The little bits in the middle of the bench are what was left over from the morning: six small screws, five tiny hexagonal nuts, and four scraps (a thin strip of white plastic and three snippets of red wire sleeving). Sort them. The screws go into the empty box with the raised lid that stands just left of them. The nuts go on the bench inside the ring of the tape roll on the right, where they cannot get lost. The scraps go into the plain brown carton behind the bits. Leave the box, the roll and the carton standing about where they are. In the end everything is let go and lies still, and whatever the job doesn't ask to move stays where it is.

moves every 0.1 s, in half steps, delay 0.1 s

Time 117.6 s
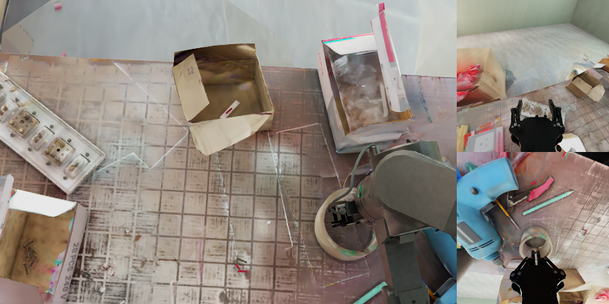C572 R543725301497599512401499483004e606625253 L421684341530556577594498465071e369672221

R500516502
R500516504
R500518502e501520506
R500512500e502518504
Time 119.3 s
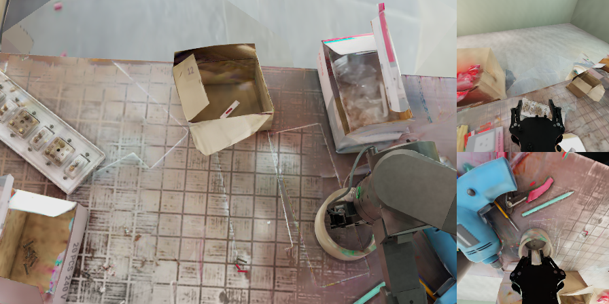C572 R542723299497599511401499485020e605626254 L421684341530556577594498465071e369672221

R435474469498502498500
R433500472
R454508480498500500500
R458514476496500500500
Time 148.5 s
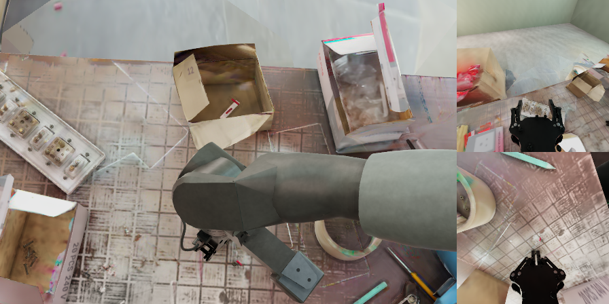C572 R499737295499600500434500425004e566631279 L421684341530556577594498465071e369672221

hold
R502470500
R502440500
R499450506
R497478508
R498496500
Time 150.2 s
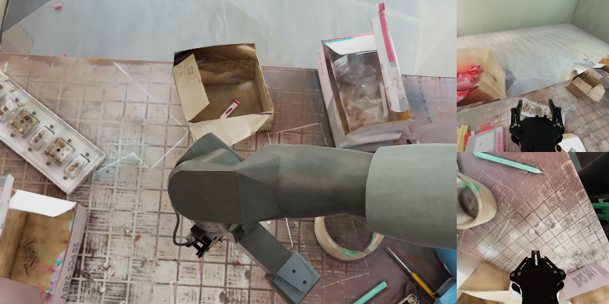C572 R495729294496600500429497430004e565625278 L421684341530556577594498465071e369672221

R453488496503518508497
R439484489501524510497
R439482489501520510497e482516506
R439482493501520510497e489524507
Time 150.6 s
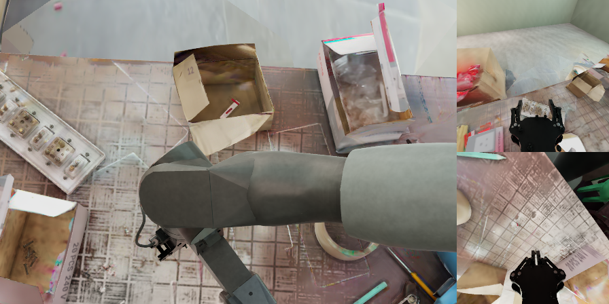C572 R484726293490600502419493442004e560623278 L421684341530556577594498465071e369672221

R431484488497526514497
R437486487497522512497
R439486489497522510497
R433484490497526512497e483534508
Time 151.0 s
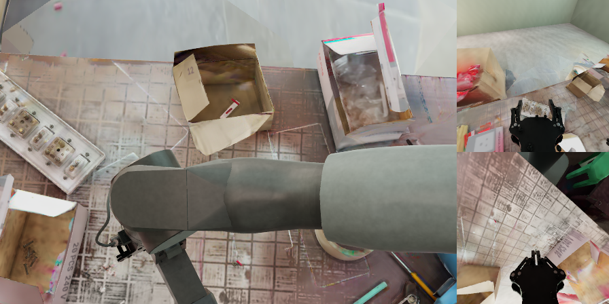C572 R472722291483598503411486456004e557627279 L421684341530556577594498465071e369672221

R447486490499520510497e491538507
R444488485495522514497
R433486488493530517497
R457490490495518510497
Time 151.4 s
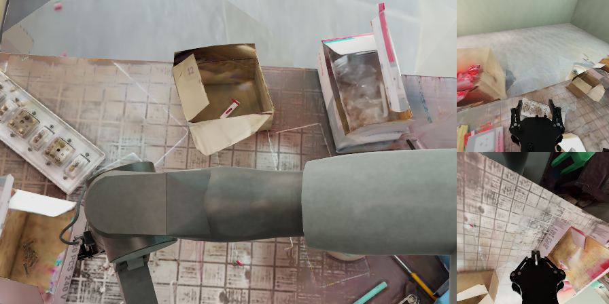C572 R460719289475597506406477474004e554632280 L421684341530556577594498465071e369672221

R459492491495518510497
R447490494493528515497e488538503
R439490491492532519497e488548503
R443492493490532519497
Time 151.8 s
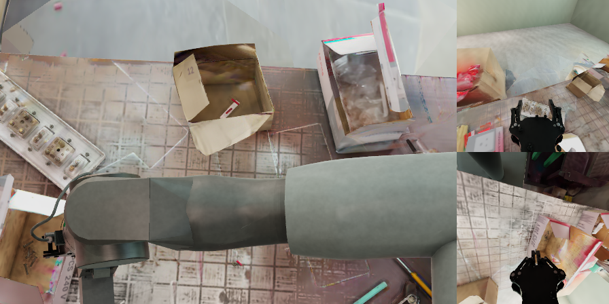C572 R450716288467594507406467492004e551637281 L421684341530556577594498465071e369672221

R449498494490530519497
R452504498488532519497
R462520499491520513497
R468530501495510506497e480548496
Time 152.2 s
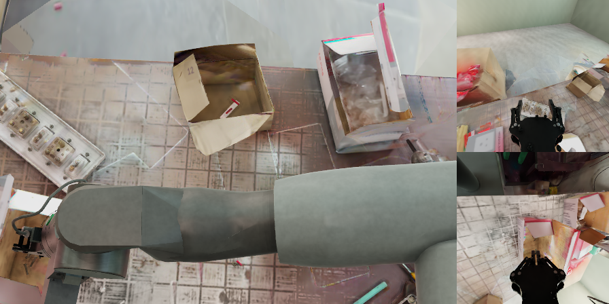C572 R440716288457590509412456515004e549644281 L421684341530556577594498465071e369672221

R476536502e477546494
R476536498
R478530502
R482528504
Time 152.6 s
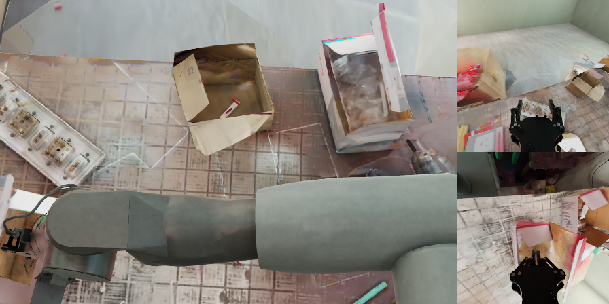C572 R435722288455589509413454518004e545651280 L421684341530556577594498465071e369672221

R488518503
R490516501e492526495
R490516501e492530495
R490516497
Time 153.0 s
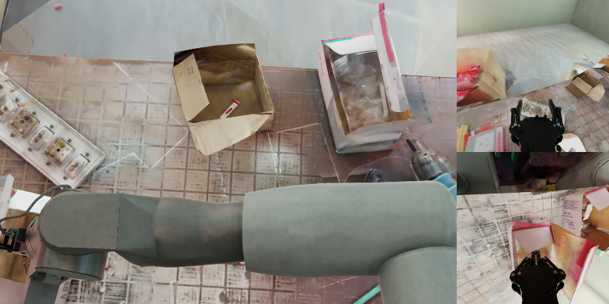C572 R433726289455589509413454518004e542654279 L421684341530556577594498465071e369672221

R494510499
R494510501
R492512503
R492514501e491524493
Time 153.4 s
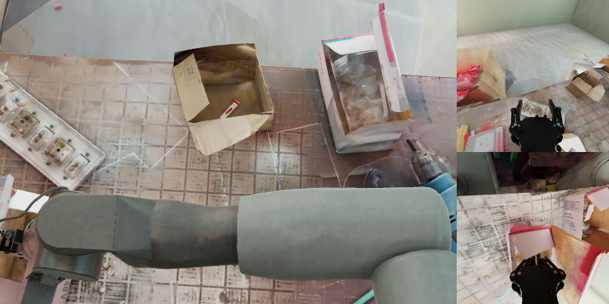C572 R431727289455589509413454519004e541657279 L421684341530556577594498465071e369672221

R496510500e496522494
R496506496
hold
hold
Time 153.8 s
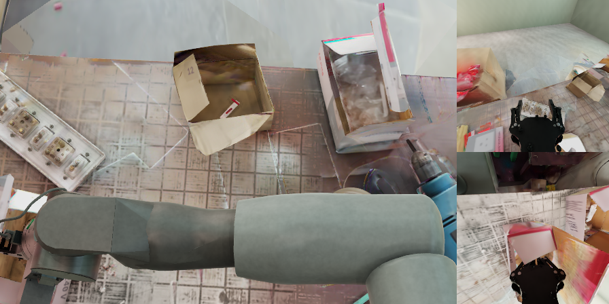C572 R431729289455589509413454519004e541659278 L421684341530556577594498465071e369672221

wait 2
R500500500500500500514
R502498500500500500514
R508484497500500500511
R518472496
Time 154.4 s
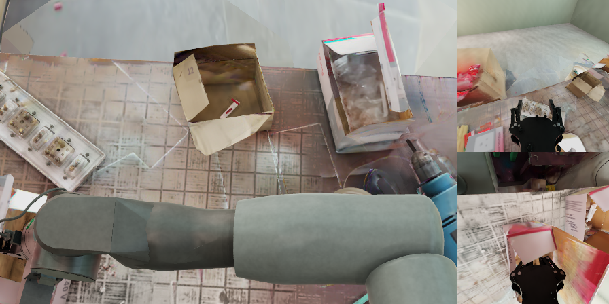C572 R431728289455589509413454518015e541659278 L421684341530556577594498465071e369672221

R522466498
R526466498e528496504
R528460496e530492503
R526456496
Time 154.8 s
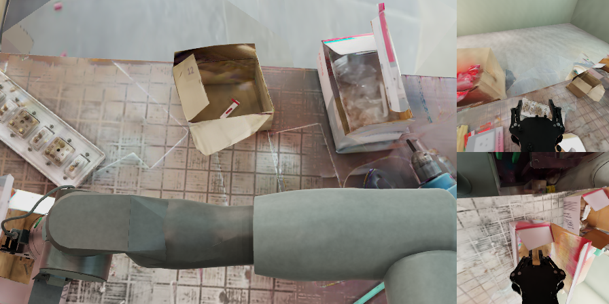C572 R435722288456589509413455518016e546657279 L421684341530556577594498465071e369672221

R546466494498504498500
R566480494496508494500
R558490495496508494500
R558500499496508494500
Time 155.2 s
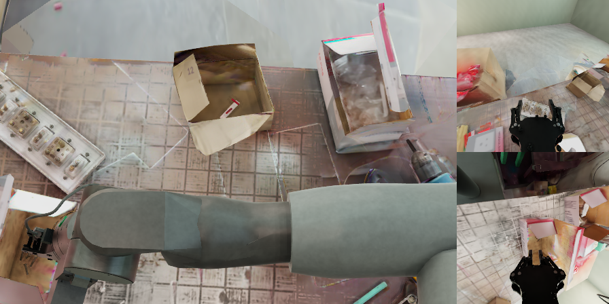C572 R445717287458590508412457522016e554655280 L421684341530556577594498465071e369672221

R566512498495508492500e548478498
R574518500495510492500e554474497
R550512502497506494500
R552514502497506494500
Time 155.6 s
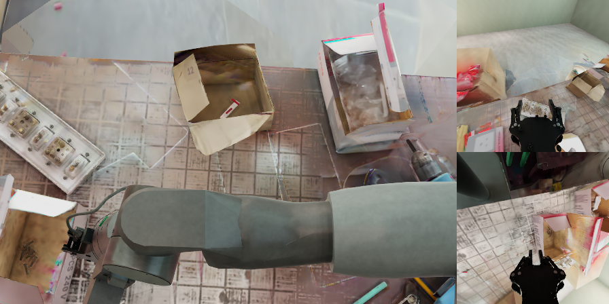C572 R457719286462592507412462529016e563652279 L421684341530556577594498465071e369672221

R564520501495510492500
R568522502493512491500
R566522500493512491500e539478491
R570522500493512491500e539474491
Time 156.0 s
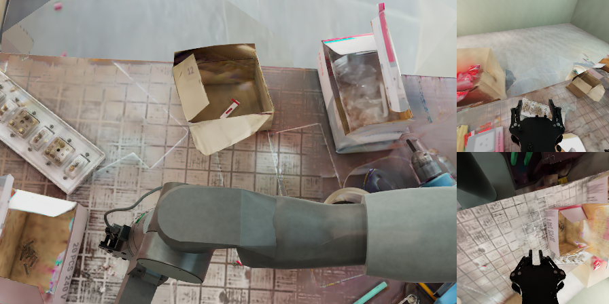C572 R469722287467594506413467536016e571651277 L421684341530556577594498465071e369672221

R554516503497508492500
R550516502497512490500
R560518499493514489500
R564520501493516489500
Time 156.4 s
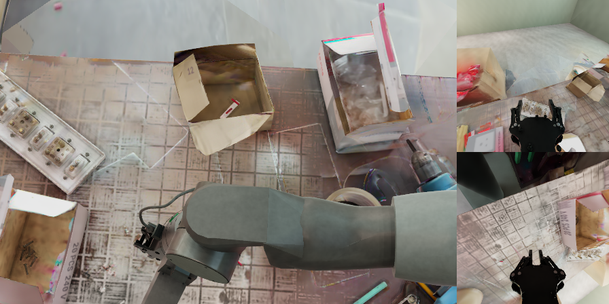C572 R480726287474596505414474544016e577648276 L421684341530556577594498465071e369672221

R560518503493516489500e521474492
R554516497493516487500e512470497
R551514506497516486500
R544514500495516486500
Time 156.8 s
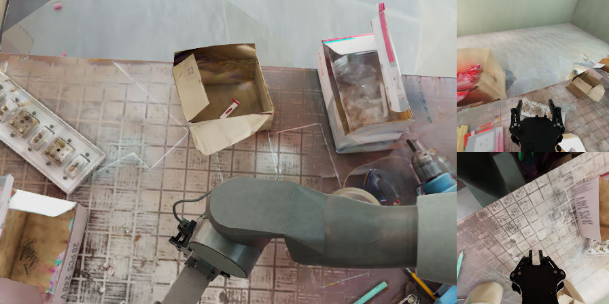C572 R491729287482598503418483555016e581645274 L421684341530556577594498465071e369672221

R542512498495516486500
R536510501497516488500e496472502
R532510501497516488500e494468504
R522504504499510490500
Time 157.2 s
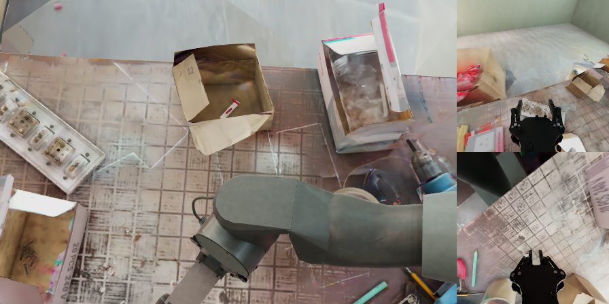C572 R499732287491600501424492565016e581642274 L421684341530556577594498465071e369672221

R518504502497508492500
R518504500497510492500
R518506500499510492500e488476505
R510504499499506494500e488472505
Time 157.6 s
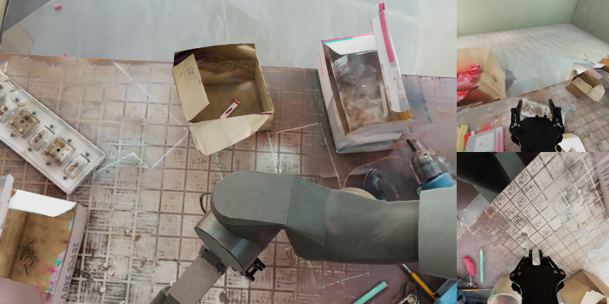C572 R502732287497600500428497570016e580640275 L421684341530556577594498465071e369672221

R514502505
R516504503500504498500
R516504501
R510502499e498486500
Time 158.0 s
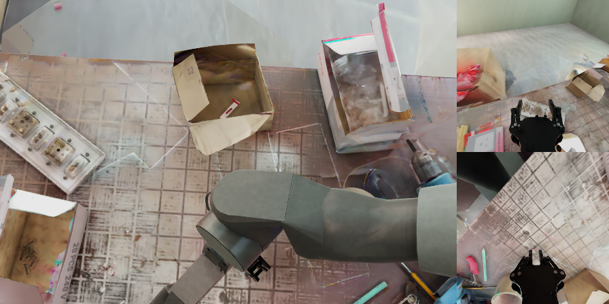C572 R505733287499600500430499572016e579637275 L421684341530556577594498465071e369672221

R504502498e494486503
hold
hold
hold
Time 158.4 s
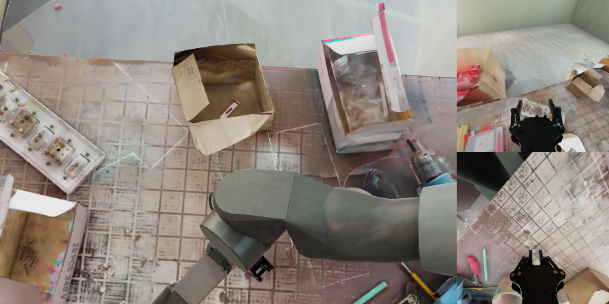C572 R505733287499600500431499572016e579636275 L421684341530556577594498465071e369672221

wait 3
R502506500
R502512500
R500512498
R500512500
R500514502e488498505
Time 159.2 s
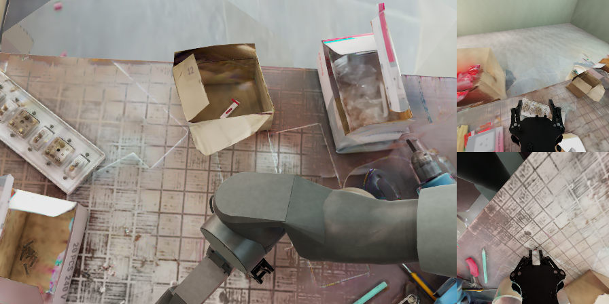C572 R505735287499600500430499572016e579636275 L421684341530556577594498465071e369672221

R502514502e488496505
R502508502
R502504502
R502504502
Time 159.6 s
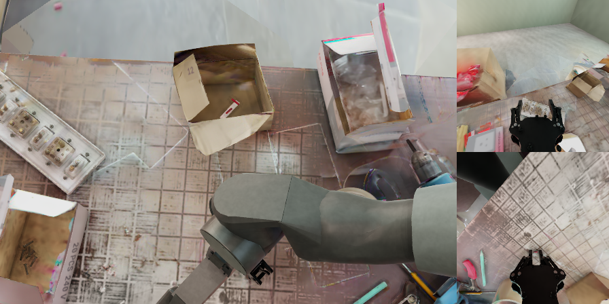C572 R505737287499600500430499572016e578636275 L421684341530556577594498465071e369672221

R502504502
R502504502
R502504502
R502504502
R502504502
R502504502500502498484
R502504502500502498484
R500502502500500498492
R500500500500500500493
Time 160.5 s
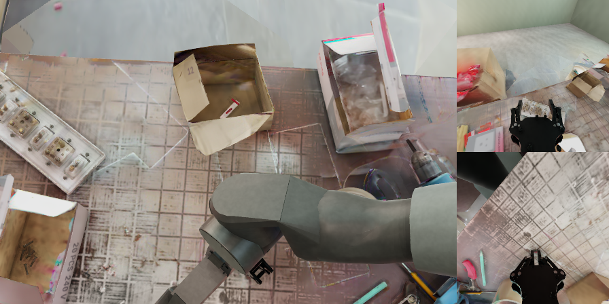C572 R506737287500600500431500572008e578636276 L421684341530556577594498465071e369672221

R500500500500500500493
hold
R500470500
R500442500
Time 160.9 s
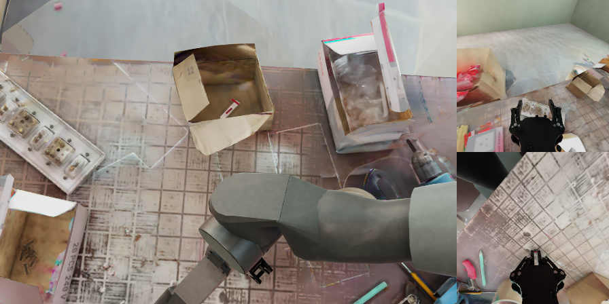C572 R506736287500600500431500572008e578635276 L421684341530556577594498465071e369672221

R497452506
R499480506
R500496500
hold
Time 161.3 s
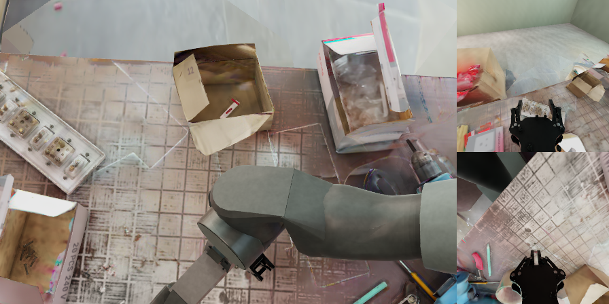C572 R506730287500600500431500572008e578631275 L421684341530556577594498465071e369672221

hold
R499478534
R498456568502498500493
R495452585
R494458575
R496462569502498502493e478464500
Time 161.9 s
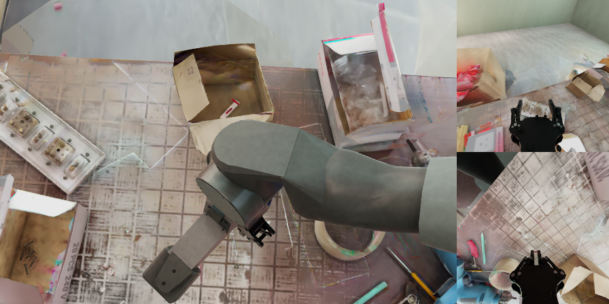C572 R506723298500600500430500571008e577628275 L421684341530556577594498465071e369672221

R496474545e480464500
R502478550
R501478560
R498472572504500500493
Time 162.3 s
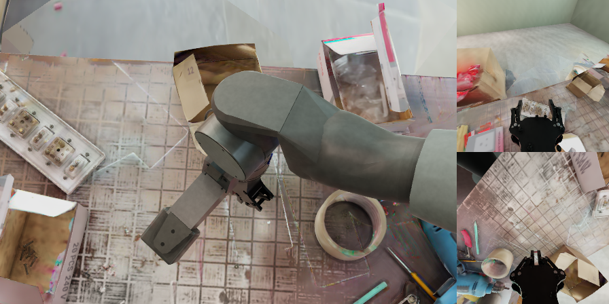C572 R505718309500600501429499570008e573623275 L421684341530556577594498465071e369672221

R496476573e464482505
R496480573e458484506
R501486562504500500493
R499490562
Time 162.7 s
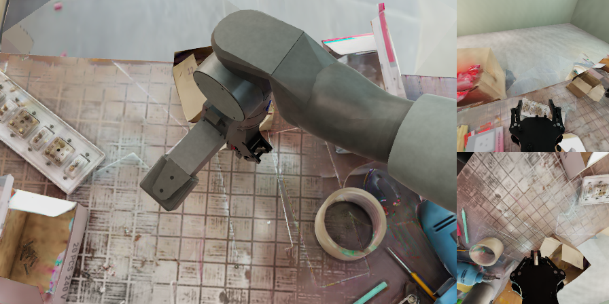C572 R504713323499600502428498570008e567621276 L421684341530556577594498465071e369672221

R500494568502498500493
R500498546
R499502540502498500493e466502505
R498504552e455508508
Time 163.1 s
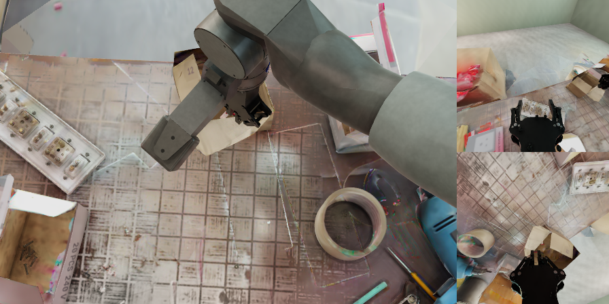C572 R504712333498600503427497569008e561623278 L421684341530556577594498465071e369672221

R501510560
R498522550502500498493
R498536528502498500493
R499542516
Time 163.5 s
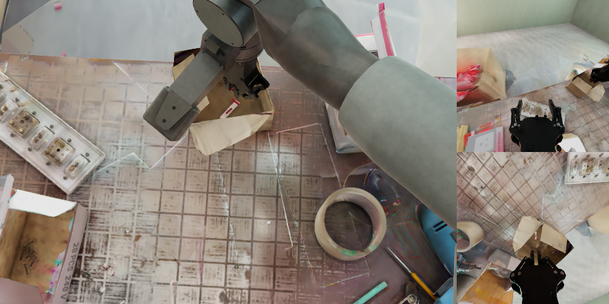C572 R504715343499600505426496568008e554627280 L421684341530556577594498465071e369672221

R501542506
R498540502
R498536500
R500532500
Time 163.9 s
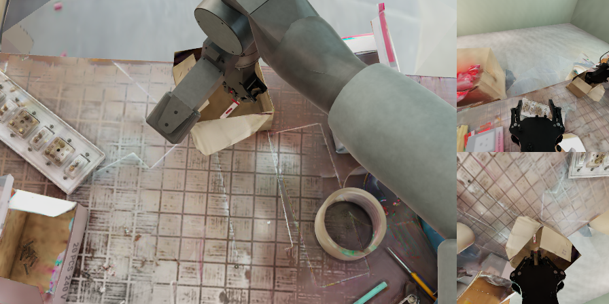C572 R503723345498600505426496568008e552632281 L421684341530556577594498465071e369672221

R500520500
R500516500
R500516502
R500518500
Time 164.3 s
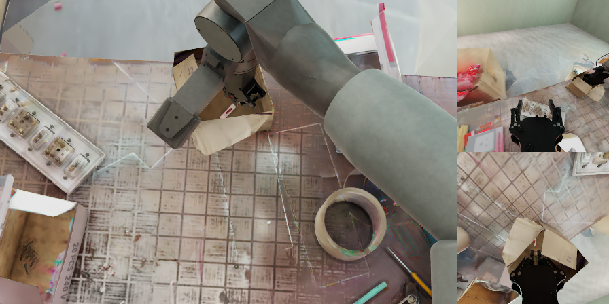C572 R503726345498600505426496568008e551634281 L421684341530556577594498465071e369672221

R500512500
R500510500
R500512502
R500516502
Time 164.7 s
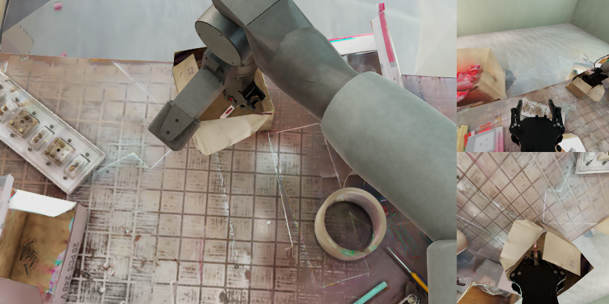C572 R503729345498600505426496568008e550636281 L421684341530556577594498465071e369672221

R500510500
R500504500
hold
hold
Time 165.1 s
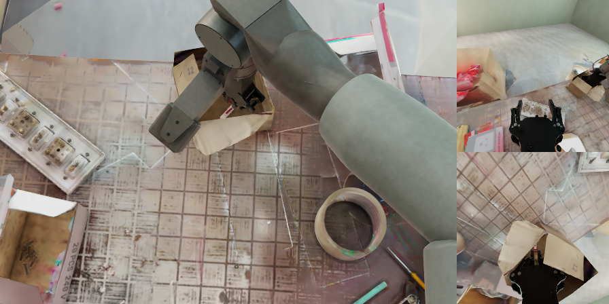C572 R503730345498600505426496568008e550636281 L421684341530556577594498465071e369672221

R500498500502498498514
R502496500502498498506
R500470500
R502446502
R501418490
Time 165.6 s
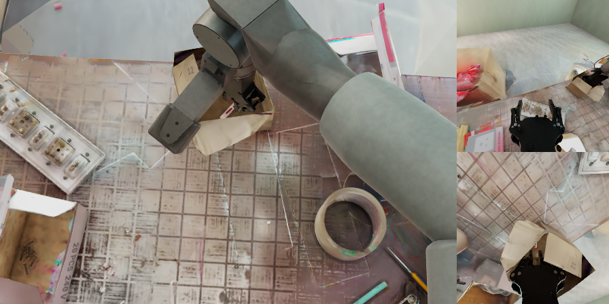C572 R504727344500600505426496567014e551634281 L421684341530556577594498465071e369672221

R502406476
R502434454
R501472438500500502500
R500492424
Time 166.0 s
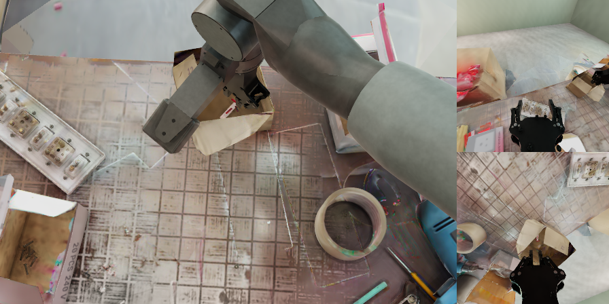C572 R504713338499600505426496567014e557623279 L421684341530556577594498465071e369672221

R500492450
R500500450
R501508438498498500500
R500510430
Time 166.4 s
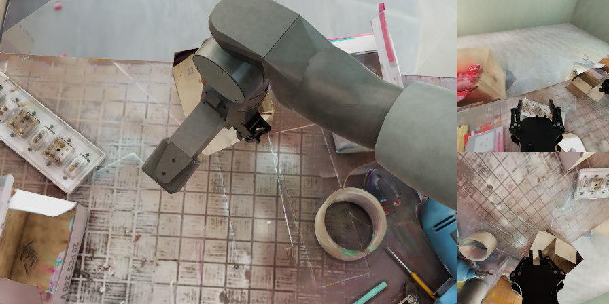C572 R504714326499600505426496567014e564619276 L421684341530556577594498465071e369672221

R500514434
R500520430
R501518446e507486493
R502522450e504490496
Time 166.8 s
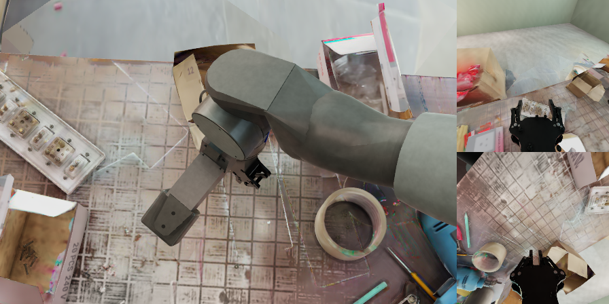C572 R504717312499600504426497567014e569616274 L421684341530556577594498465071e369672221

R503526446498500498500
R503532438
R501534446
R502532452
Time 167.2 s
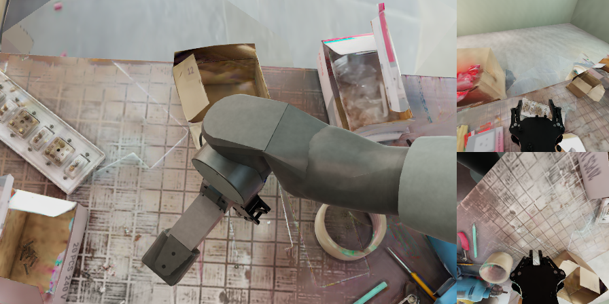C572 R504722302499600503426497567014e570616274 L421684341530556577594498465071e369672221

R502530456498498498500
R503526460
R501526464e506520505
R501522468496498500500e506522505
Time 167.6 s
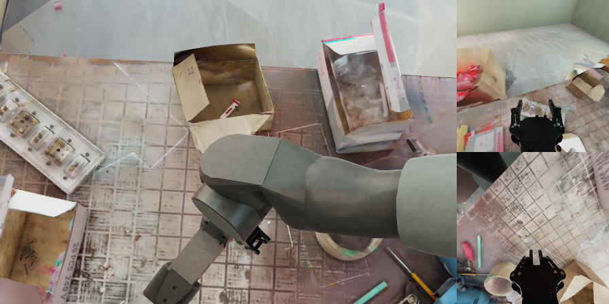C572 R504728294500600502425498567014e570618275 L421684341530556577594498465071e369672221

R499518470
R498510482
R501510484
R501510486
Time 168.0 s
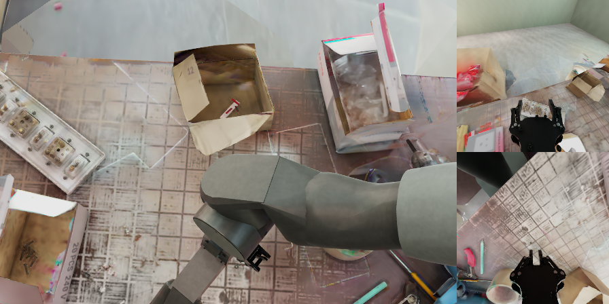C572 R504731290499600501425499566014e571621275 L421684341530556577594498465071e369672221

R501510484
R501508490
R501508490
R501508488
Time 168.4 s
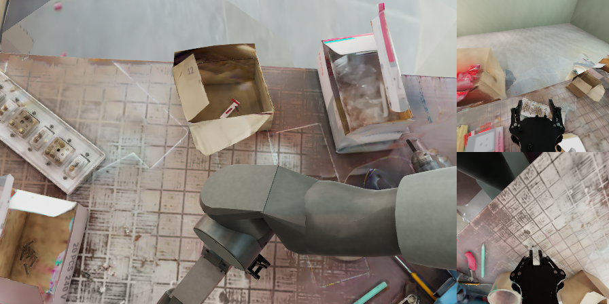C572 R504732287499600501425499566014e571622275 L421684341530556577594498465071e369672221

R501508486
R501506492
R502504496
hold
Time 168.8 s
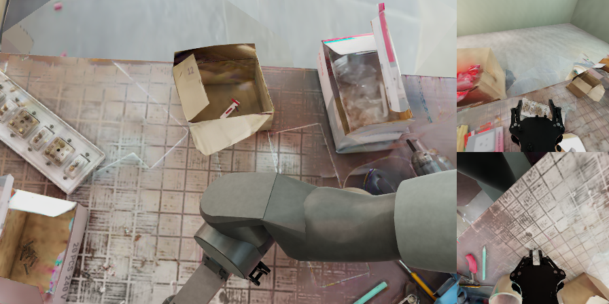C572 R504733286499600500425499566014e571622276 L421684341530556577594498465071e369672221

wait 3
R500506500
R500512500
R500514498498500498500
R500514500
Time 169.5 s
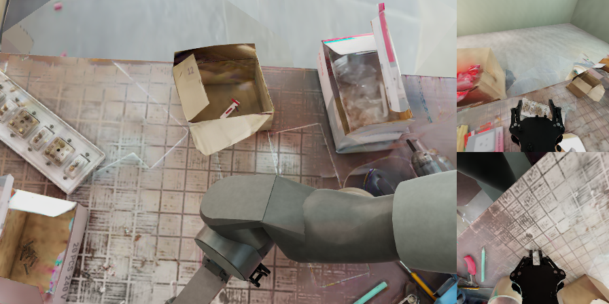C572 R504735285499600500425499566014e571623276 L421684341530556577594498465071e369672221

R500514500
R500512500
R500506500
R500506500
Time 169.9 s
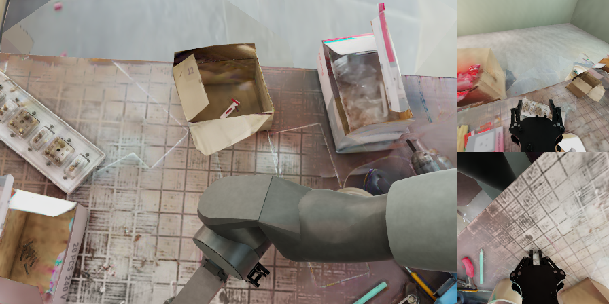C572 R504737285500600500425500566013e570624277 L421684341530556577594498465071e369672221

R500506500
R500506500
R500506500
R500506500
R500506500
R500506500
R500506500500500500488
R500506500500500500488
R502502500500500500495
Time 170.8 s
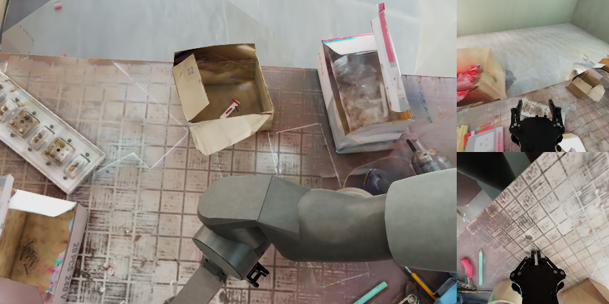C572 R504737285500600500425500566005e570624277 L421684341530556577594498465071e369672221

R502498500
hold
hold
R500468500
